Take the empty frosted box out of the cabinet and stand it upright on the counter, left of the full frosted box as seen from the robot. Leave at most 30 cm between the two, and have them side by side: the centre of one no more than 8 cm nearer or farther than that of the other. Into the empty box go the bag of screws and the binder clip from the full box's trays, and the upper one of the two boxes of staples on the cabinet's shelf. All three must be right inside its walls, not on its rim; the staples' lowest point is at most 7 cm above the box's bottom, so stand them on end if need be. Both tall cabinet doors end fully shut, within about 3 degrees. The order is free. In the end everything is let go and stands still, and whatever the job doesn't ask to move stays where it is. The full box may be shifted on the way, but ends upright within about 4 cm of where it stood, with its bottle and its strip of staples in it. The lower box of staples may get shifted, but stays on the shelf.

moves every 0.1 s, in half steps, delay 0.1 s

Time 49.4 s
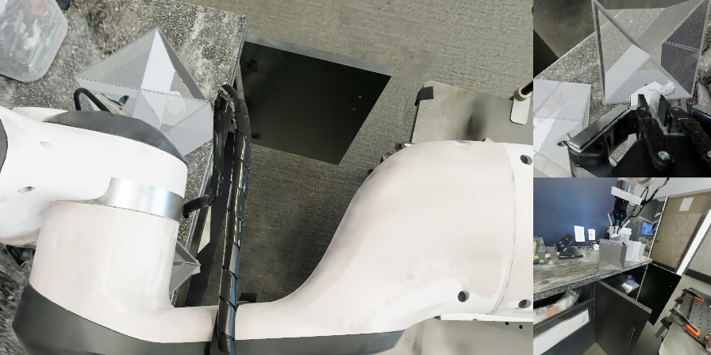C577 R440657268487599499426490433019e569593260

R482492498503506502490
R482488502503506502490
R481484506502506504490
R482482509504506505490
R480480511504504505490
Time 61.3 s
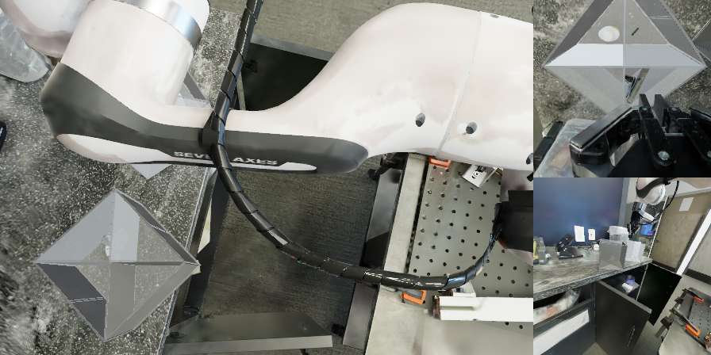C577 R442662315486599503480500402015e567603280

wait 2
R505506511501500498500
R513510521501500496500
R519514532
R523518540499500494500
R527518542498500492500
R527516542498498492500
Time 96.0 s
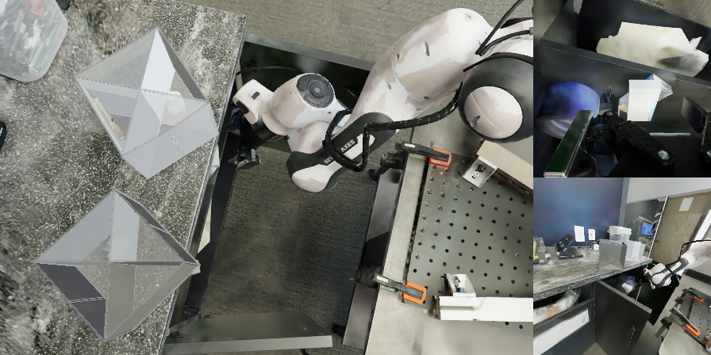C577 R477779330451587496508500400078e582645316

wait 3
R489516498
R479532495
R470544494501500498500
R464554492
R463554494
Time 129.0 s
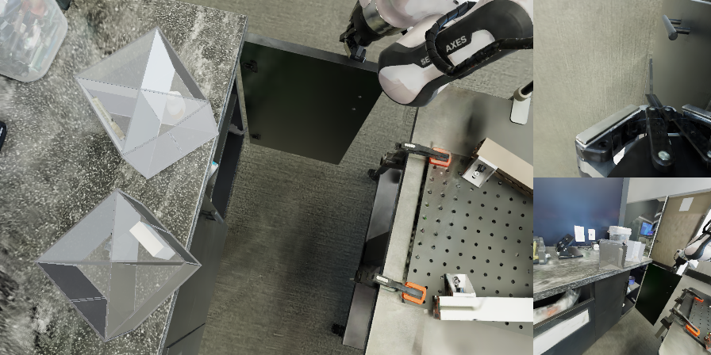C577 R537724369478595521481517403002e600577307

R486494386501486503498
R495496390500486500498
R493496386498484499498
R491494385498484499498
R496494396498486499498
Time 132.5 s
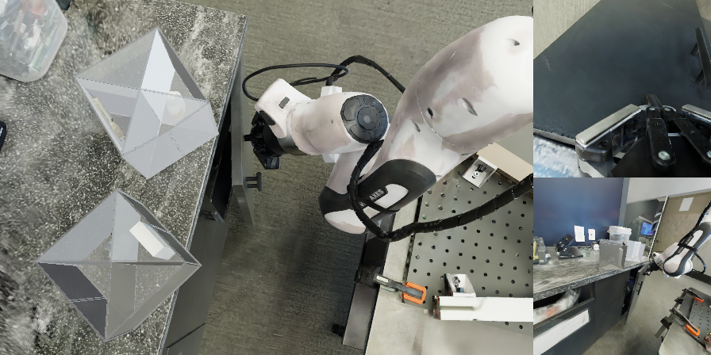C577 R490733321452586519505524403002e575592290

R503506499
R500506500
R496504499
R494502498
R491500499
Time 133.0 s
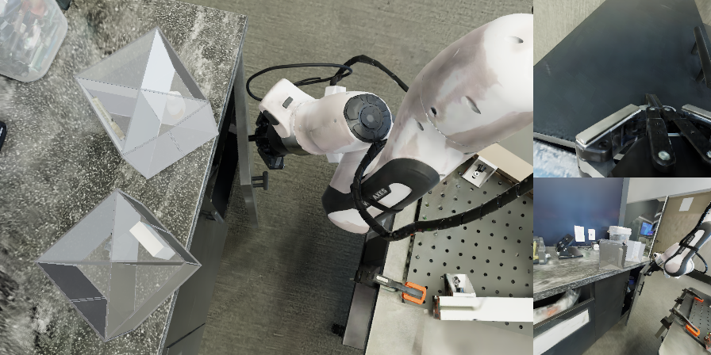C577 R492733321453587519505524403002e576592290

R491500499
R492506497
R495512497
R495518497
R498524496502498501498
R499528497
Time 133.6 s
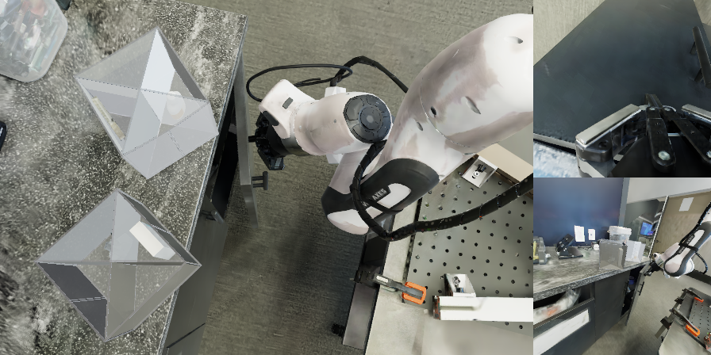C577 R492733321453587518505523403002e576592290

R500530500
R499530504503498502498
R497530505
R494526505
R487524505503498507498
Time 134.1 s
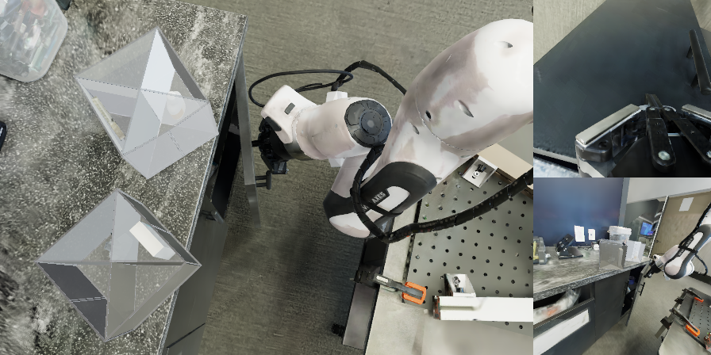C577 R494737320454587518507523403002e575594291

R481522504503500507498
R476522503502500508498
R472524502502502508498
R467524502502502508498
R464524500500502510498
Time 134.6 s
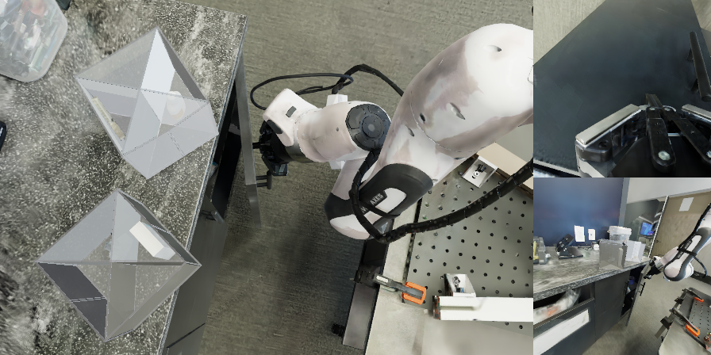C577 R494739319454587518507523403002e574596291

R462524498500502510498
R462524498500504510498
R464522500499504509498
R463518501499506509498
R462514503498510511498
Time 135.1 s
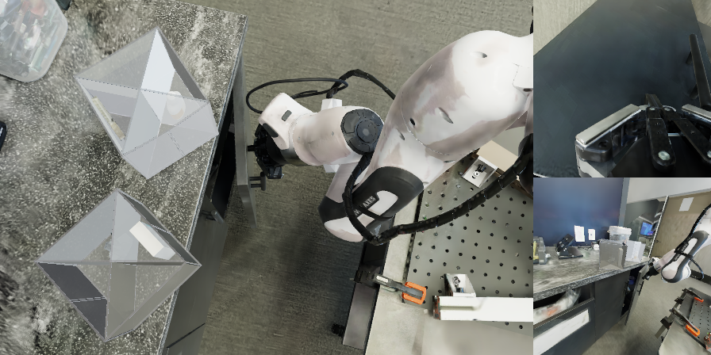C577 R491742319452586518506523403002e572600292

R462512503495512511498
R462510503495512511498
R462510503495512511498
R462510503495514511498
R463510504495514511498
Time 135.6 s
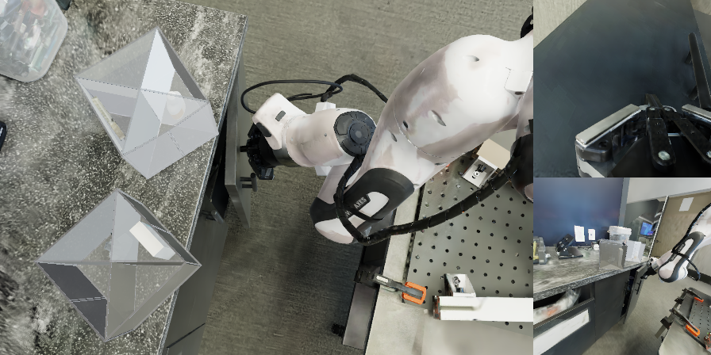C577 R487742318450585518501521402002e571602292

R468510505496512509498
R468510505496512509498
R469510506494512508498
R469512506493514510498
R472512505494514508498
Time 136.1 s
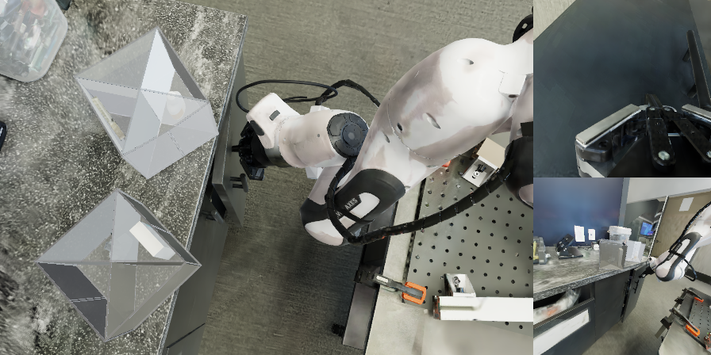C577 R483742318449584518496519402002e571603292

R471514507494514508498
R473516508493514507498
R473516508493514507498
R478518507494512505498
R478518507494512505498
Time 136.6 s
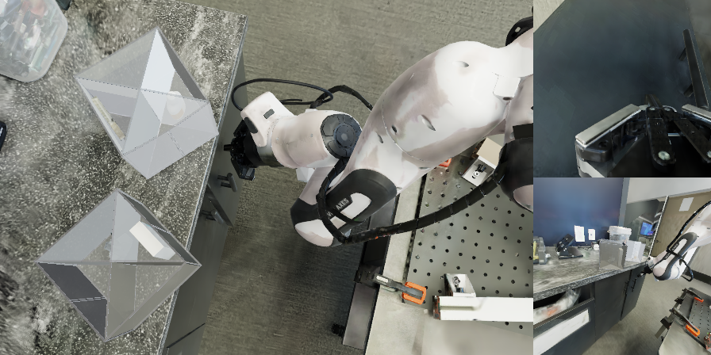C577 R479741318447583519489515402002e570605292

R478518507494512505498
R476516508492514504498
R478516507492512504498
R484516506495510504498
R485514504498506503498
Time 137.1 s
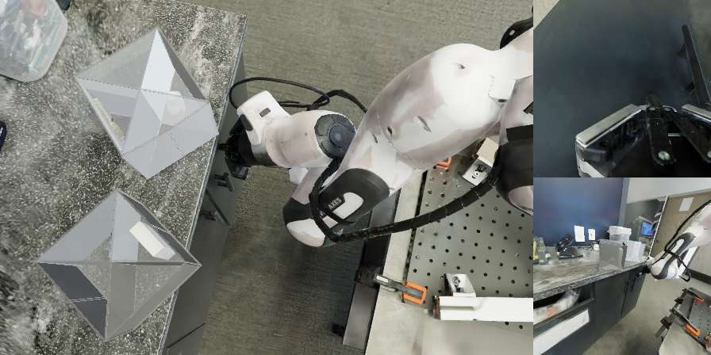C577 R477742319446582519483512402002e569607292

R487514505498506503498
R487514505
R487514505
R487512505
R487508505
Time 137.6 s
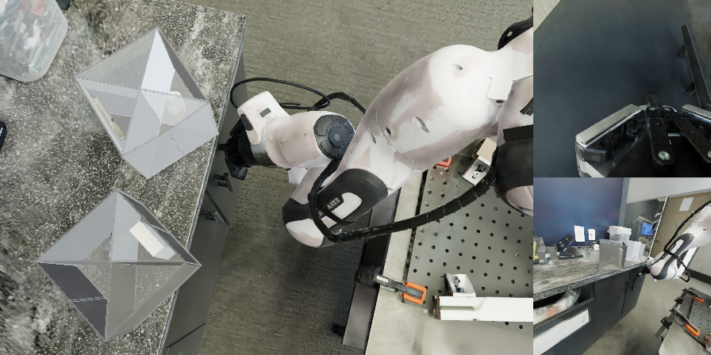C577 R476743319447582519481510402002e569608292

R485502504
R485496504
R500500500500500500498
R500500500
hold
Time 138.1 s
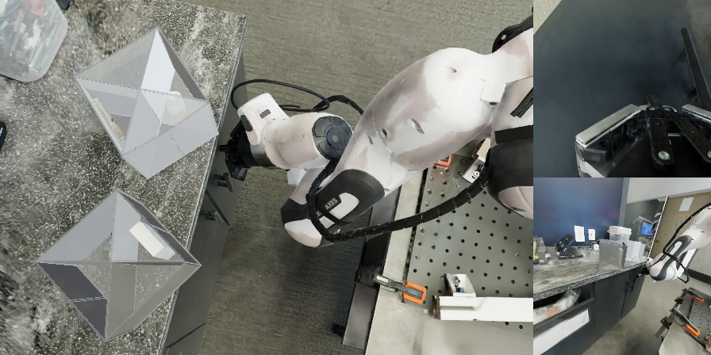C577 R476745319447583519480509402002e569609292

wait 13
R526486494
R552474487
R582454476497504498517
R612438467493506493517
R627422456487510487540
R634408449484512484530
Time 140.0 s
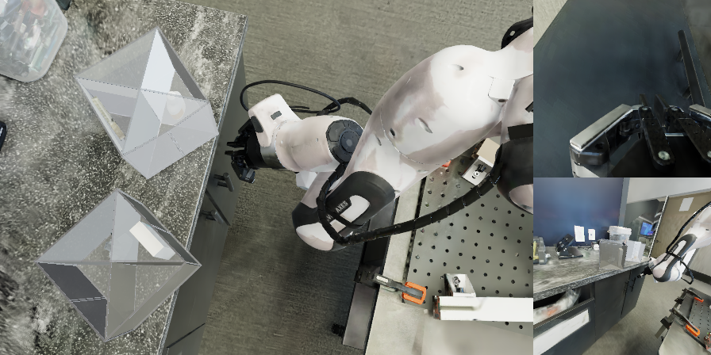C577 R482741318446582520478509403017e570604291

R636400445482514480540
R614426454485512483539
R615430455484512482527
R609438458485512483531
R610442459485514483519
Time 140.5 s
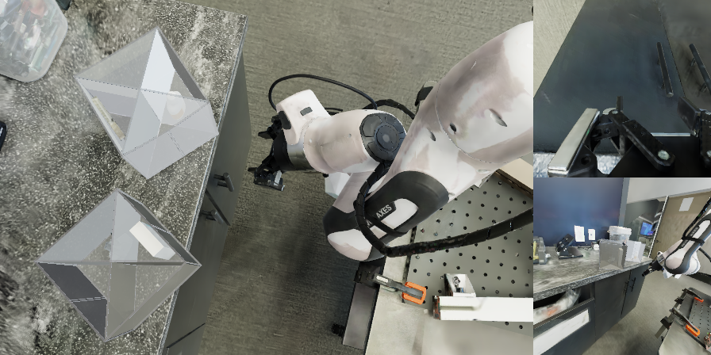C577 R495726312452586517472503404070e579586288

R590458467489510485516
R573472475492506490500
R556488482494504491500
R546500486496504492500
R541504487496504492500
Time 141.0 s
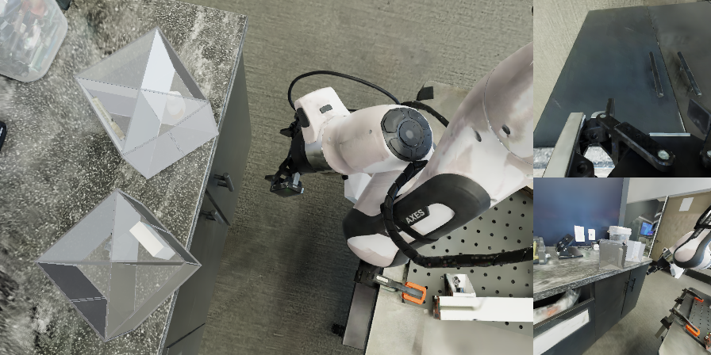C577 R502719308456588515469501405088e585576285

R537502489497502493500
R531498490
R522494493
R514492497
R506494502
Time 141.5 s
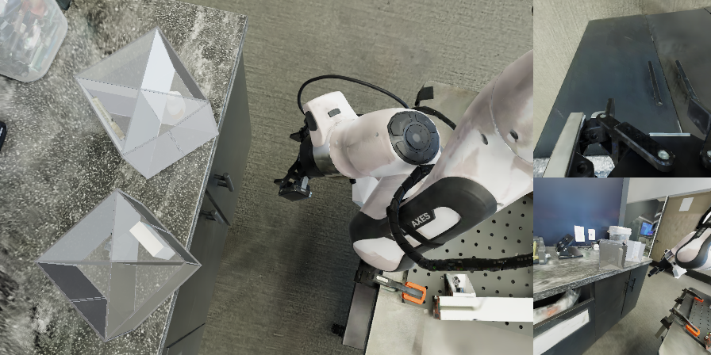C577 R507720307459590515467500406088e586575284

R499498504
R497502505
R496504502
R494504501
R496504499
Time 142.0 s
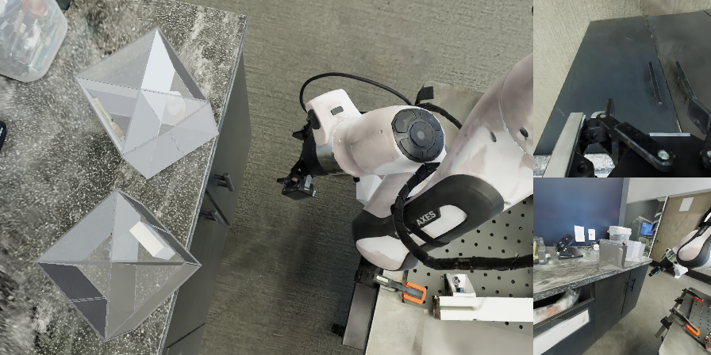C577 R508719307459590515468501405088e588574284

R496504499
R494504501
R496504502
R496504502
R496504502
R496504502
R496504502
R496504502
R496504502
R496504502
R496502502
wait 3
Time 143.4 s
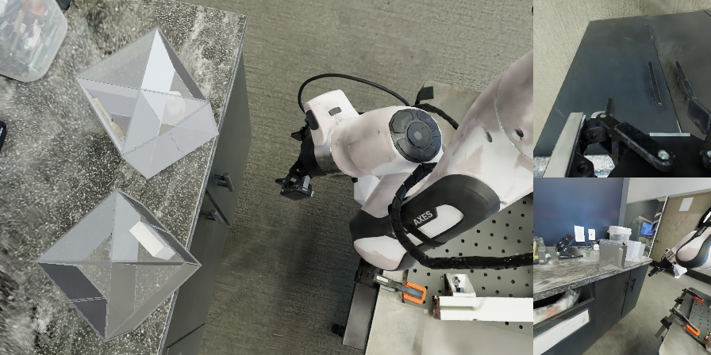C577 R507720307459590514468500405088e587574284

hold
hold
hold
hold
hold
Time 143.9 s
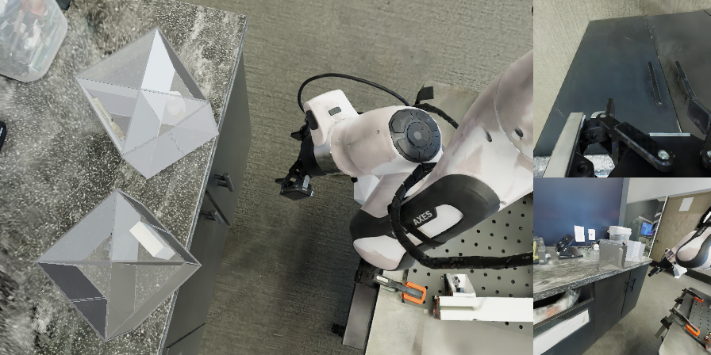C577 R507720307459590514468500405088e587574284

hold
hold
hold
hold
hold
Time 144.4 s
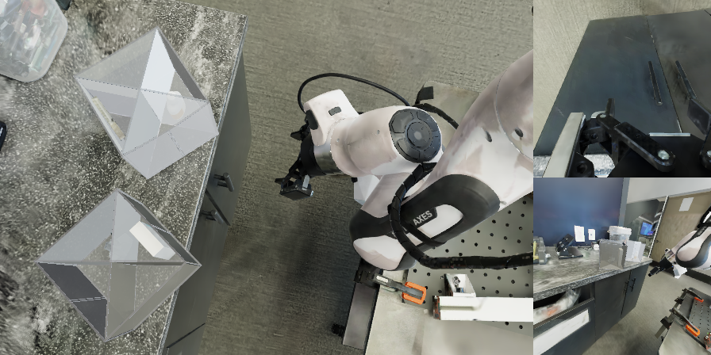C577 R507720307459590515468501405088e587574284

hold
hold
hold
hold
hold
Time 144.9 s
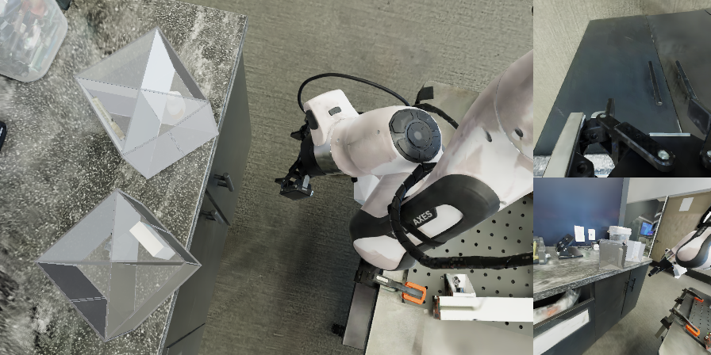C577 R507720307459590515468501405088e587574284

done
